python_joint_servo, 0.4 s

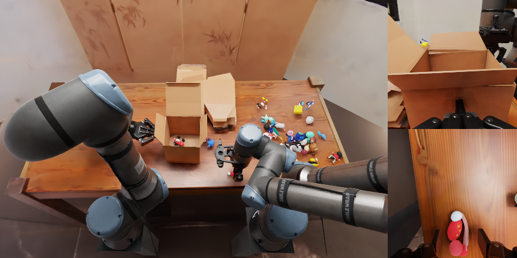R joints -32 -66 -157 -48 90 -29, 225 -168 26, -1 0 -100, 100 -5 -1, 53. L joints -50 -100 -132 -104 43 159, 353 143 116, -2 -96 -27, -100 1 4, 0. Camera -159 7 983, 53 0 -85, 1 -100 0
right.servo_j([-0.551, -1.149, -2.736, -0.832, 1.576, -0.514])
right.gripper.move(0.053)
left.servo_j([-0.879, -1.747, -2.312, -1.808, 0.750, 2.783])
left.gripper.move(0.000)

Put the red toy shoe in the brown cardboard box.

right.servo_j([-0.551, -1.187, -2.752, -0.778, 1.576, -0.514])
right.gripper.move(0.012)
